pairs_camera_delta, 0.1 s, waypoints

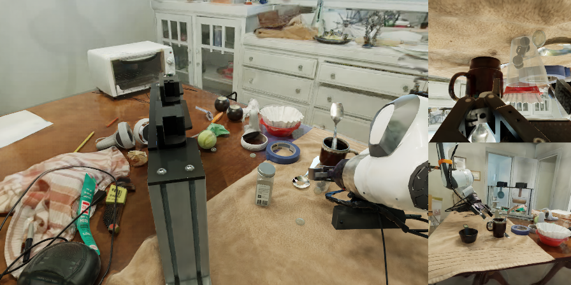R 291 77 694, 1 6 100, -100 0 1, 67. Camera 499, -1 -86 -52

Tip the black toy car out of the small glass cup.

position x=-2 y=+0 z=+12 rotation rx=-0.7 ry=+0.5 rz=+0.4 grip=+1
